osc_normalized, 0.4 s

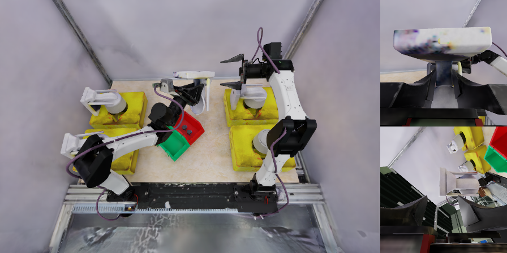R 407 -144 378, 22 95 -21, -59 -4 -81, 81. L 368 -35 355, 79 -49 38, -62 -63 47, 40. Camera -111 -23 857, 49 3 -87, 0 -100 -3

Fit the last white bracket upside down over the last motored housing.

[0.002, 0.001, 0.000, 0.000, 0.000, 0.000, -0.96, 0.001, -0.002, -0.003, -0.006, -0.001, -0.001, 1.00]
